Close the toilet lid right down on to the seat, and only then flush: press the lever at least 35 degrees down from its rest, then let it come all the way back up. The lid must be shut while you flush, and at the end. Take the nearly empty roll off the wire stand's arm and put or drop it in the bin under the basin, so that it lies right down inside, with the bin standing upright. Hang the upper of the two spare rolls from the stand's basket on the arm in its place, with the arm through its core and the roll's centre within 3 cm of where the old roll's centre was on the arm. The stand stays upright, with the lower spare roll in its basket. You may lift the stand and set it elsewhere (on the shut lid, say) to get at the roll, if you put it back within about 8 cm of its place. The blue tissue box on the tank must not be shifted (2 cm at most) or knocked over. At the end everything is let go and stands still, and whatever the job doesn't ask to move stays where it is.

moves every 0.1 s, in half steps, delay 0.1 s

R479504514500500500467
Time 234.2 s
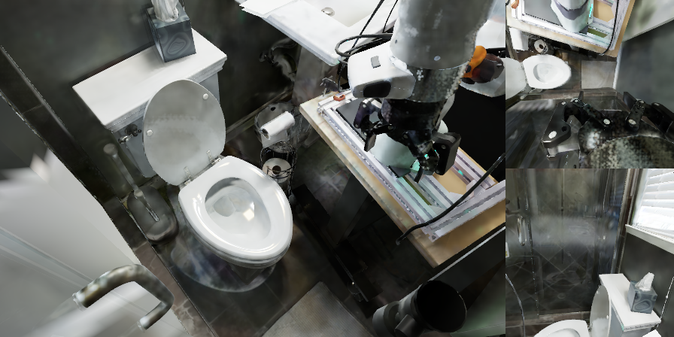C558 R561618323514598490565483426091e638536412

R458508529500500500467
R435512547500500500470
R417516558500500500480
R409518562500498500490
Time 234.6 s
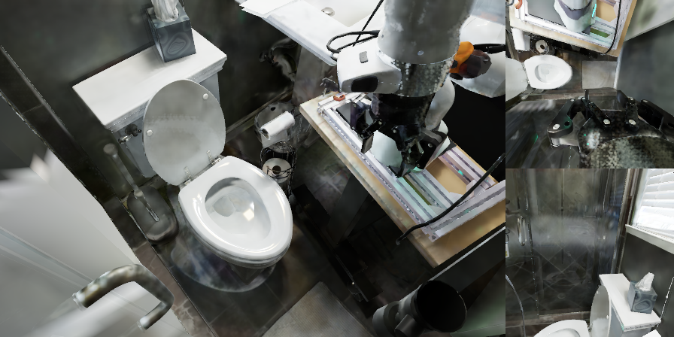C558 R556619328515598489565482426059e637535411

R427516545
R426514542
R422510544
R412510551
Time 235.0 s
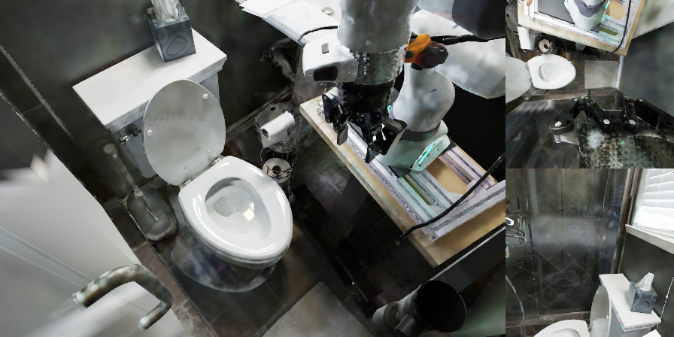C558 R548621334515598489564482426058e635533408

R425506541
R422508544
R417508548
R408510553
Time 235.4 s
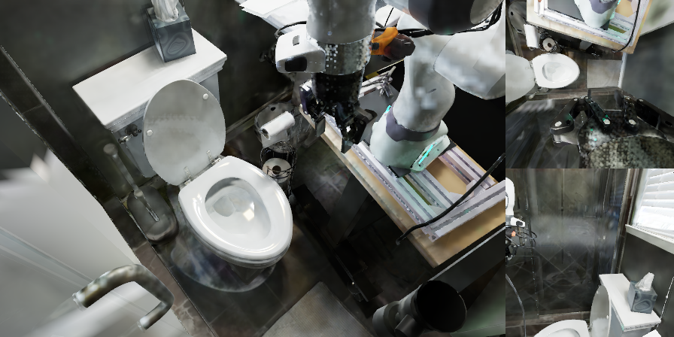C558 R537623341515598489565482426058e630529404

R422508544
R421510546
R417514551
R409516559505498504500
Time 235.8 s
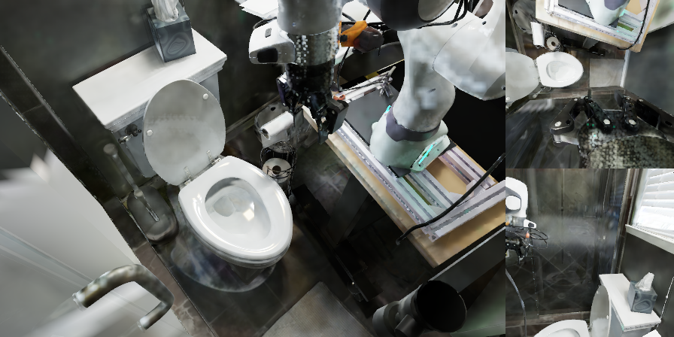C558 R528625348515598488564481426058e625526401

R424512548
R423514550506498502500
R419516552507496500500
R409518562507496500500
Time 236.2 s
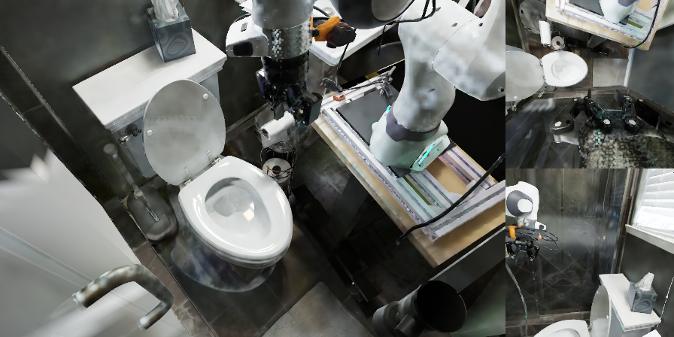C558 R519627355515598490564483425058e618524398

R423516553504496501500
R422520554507498500500
R420522557509498502500
R412524564509496502500
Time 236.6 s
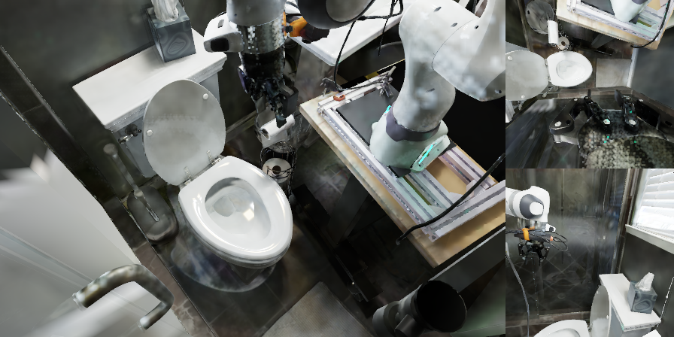C558 R510630362515599492564484425058e609522394

R427518555507496500500
R424522558509496502500
R422524561512496501500
R414528568512496501500
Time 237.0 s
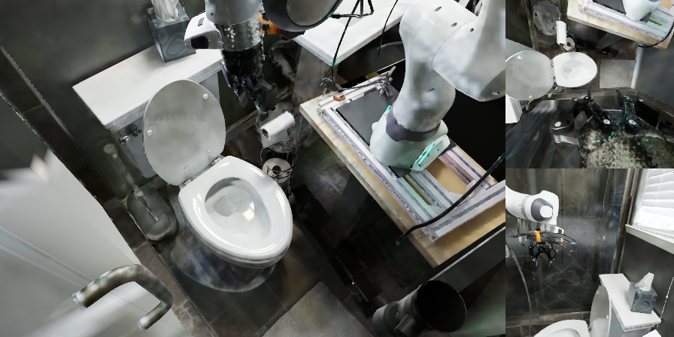C558 R502634369515599495564486425058e601521391

R430522557510496500500
R427526561512496501500
R425530564513496502500
R419532572514496501500
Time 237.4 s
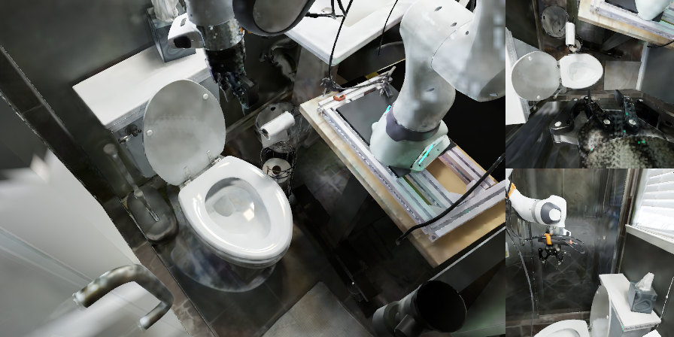C558 R494637376516599499565489424058e592521387

R431526559512496501500
R429528562513496500500
R425530567514496501500
R422532571514496501500
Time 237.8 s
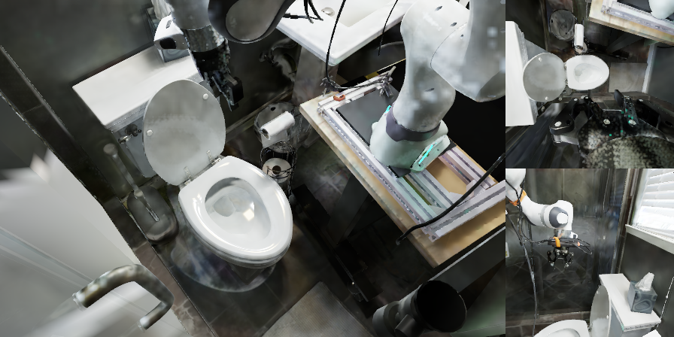C558 R486642384516599503565492424058e583523384

R432526561512496501500
R437524558512496501500
R443520550512496501500
R447516545510496503500
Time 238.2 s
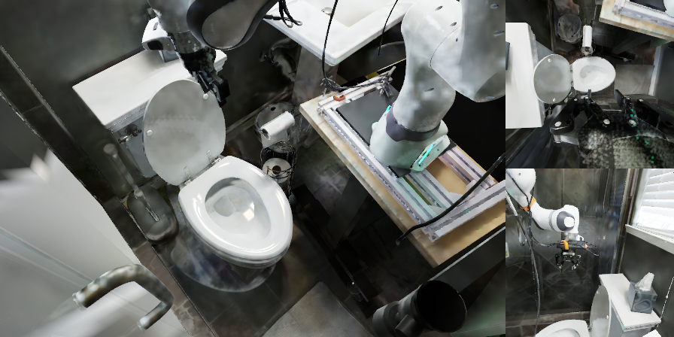C558 R479646391517598508565495424058e575525381

R452514541509496502500
R457512538509496502500
R461508536507496500500
R463506532506496502500
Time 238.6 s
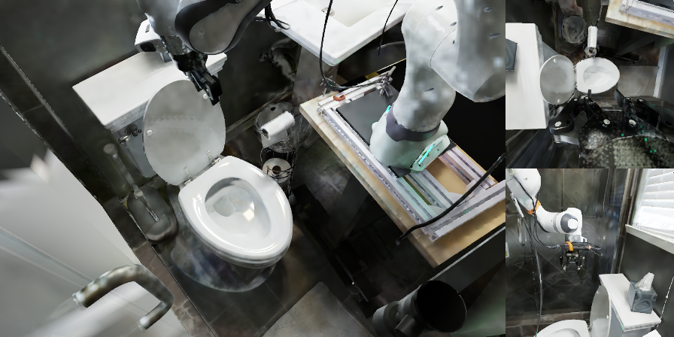C558 R475648394517598510565497424058e570527380

R467506530506496502500
R468506529506496502500
R468506529506496502500
R472502524506496502500
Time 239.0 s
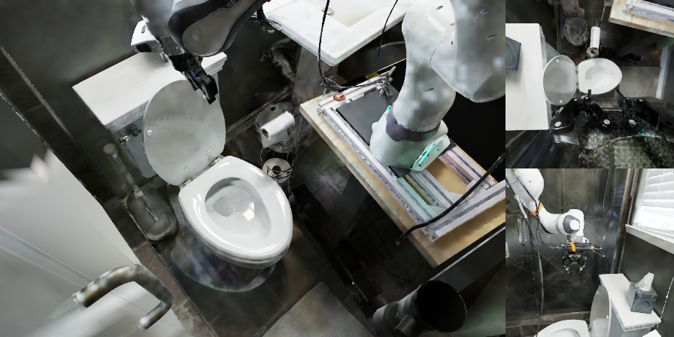C558 R473649397517598512565498424058e567528379

R476500522505496504500
R478498519
R482498517
R482496517
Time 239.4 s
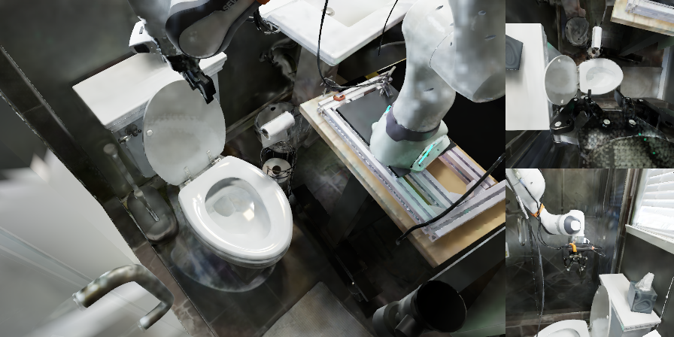C558 R472650397517598512565498424058e566529379

R484496515
R486498515
R491500508
R495500504
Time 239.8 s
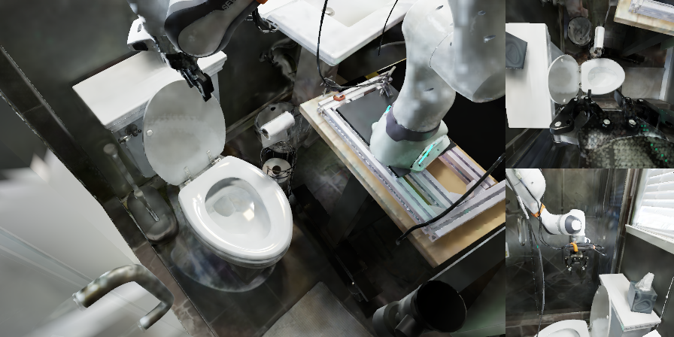C558 R470649399516598514566500425058e566529379

hold
hold
hold
hold
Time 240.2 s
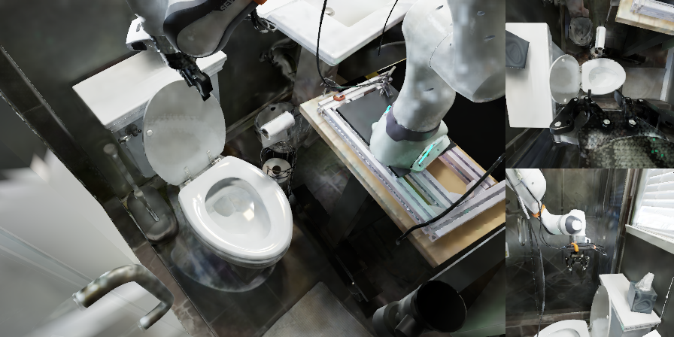C558 R469650400515598514566500425058e564529379

hold
R487508518499500502500
R471516536498500503500
R455526557497500508500
R445534567494502508500
R440538567493502510500
R452530544492502507500
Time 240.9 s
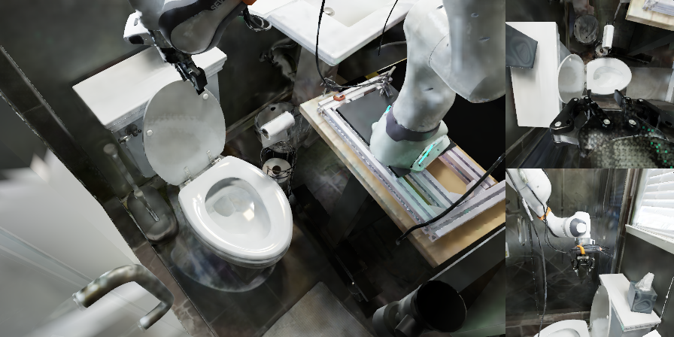C558 R463653410511598514567503426058e560532380

R449530542492502507500
R445530541491502508500
R437532551490502510500
R451526539491502508500
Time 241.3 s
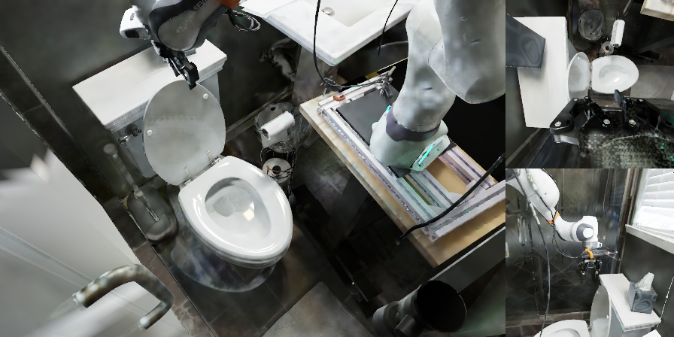C558 R457656417508599513567504426058e555535381

R449528542491502508500
R443530543491502508500
R434534548490500510500
R446528535491502508500
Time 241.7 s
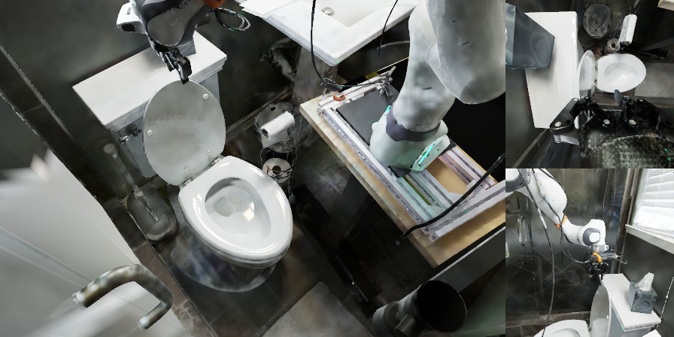C558 R450660427504599512567506426058e548540383

R448538536491502508500
R446548535491502508500
R440556540490502510500
R449568535491502508500
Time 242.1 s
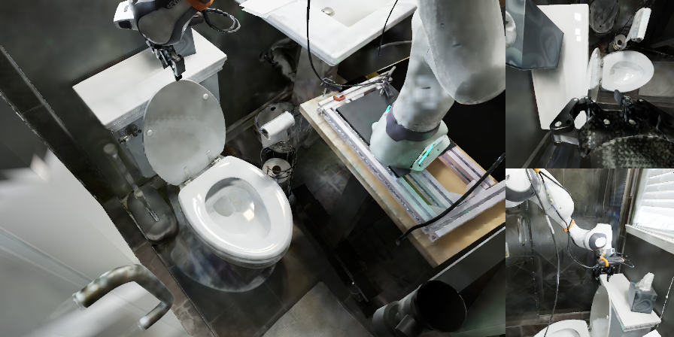C558 R444666434501599511567507426058e542546386

R460572523492502507500
R468570509494502505500
R473560500494502505500
R476546495494502505500
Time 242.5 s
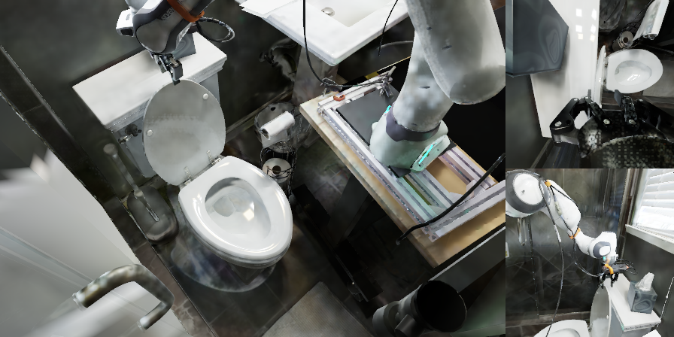C558 R441676439500599510568508427058e537553389

R480534493492502504500
R483526492492502504500
R485522494492504504500
R486520492494504505500
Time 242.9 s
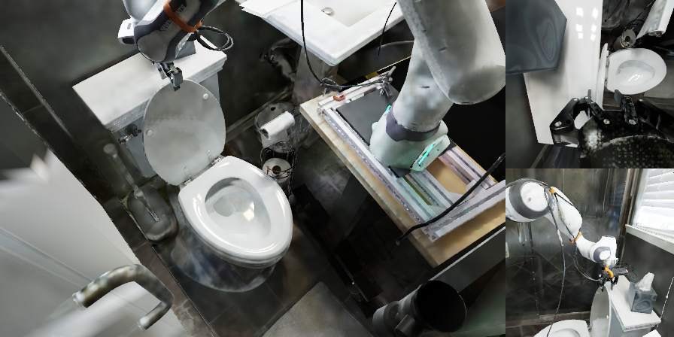C558 R440680439500599510568507427058e534556389

R486522492494504505500
R487522490494504505500
R487520490492504504500
R489512492492504504500
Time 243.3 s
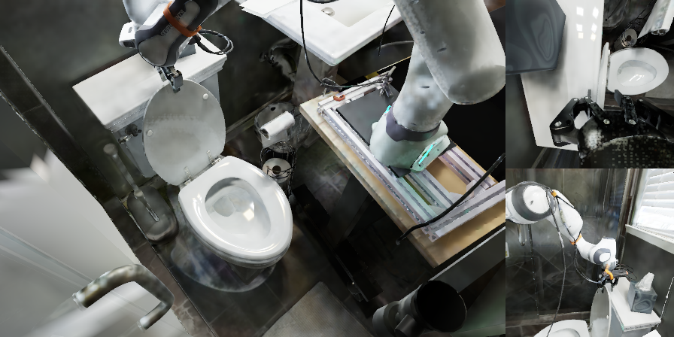C558 R440683439500599510568508427058e533558390

R489506492492504504500
R490502490494504505500
R490502487494502505500
R490502487492502504500
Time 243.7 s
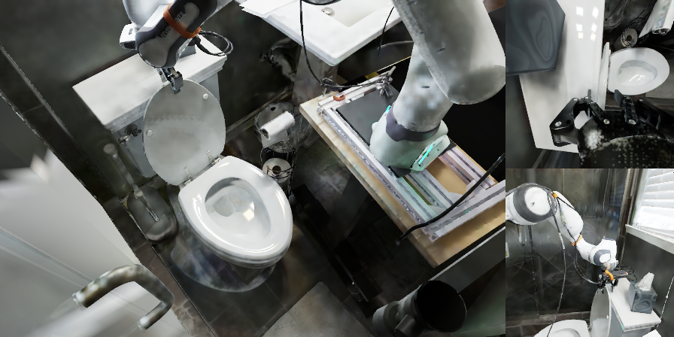C558 R439684439499599510568508427058e533558390

R493502490493502502500
R495502496
hold
hold
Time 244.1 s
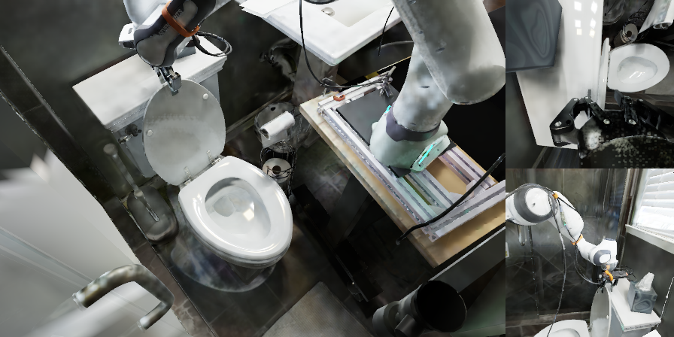C558 R438684438498600507567507426058e533559390

hold
R512500487503500500500
R524498475506500499500
R543496455508500499500
R561492438513502500500
